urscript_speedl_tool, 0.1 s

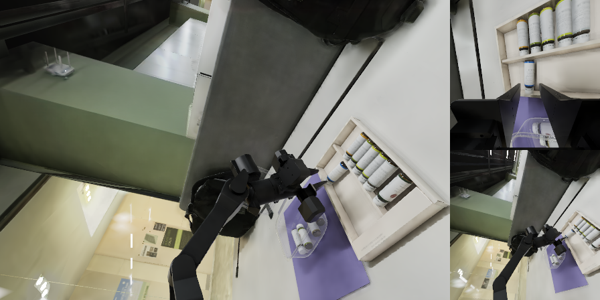R -239 324 449, 30 90 32, -23 40 -89, 32. Camera 390, -45 13 88, 29 96 0

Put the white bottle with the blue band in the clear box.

speedl(in_tool([0.000, 0.000, 0.000, 0.00, 0.00, 0.00]), a=5)
rq_move(157)
